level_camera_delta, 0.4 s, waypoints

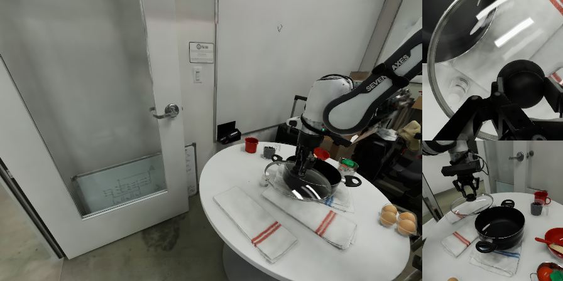R 355 407 540, -1 100 -2, -15 -2 -99, 45. Camera 602, 1 47 88, 100 -2 0

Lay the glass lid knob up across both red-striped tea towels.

R450486447502502499460
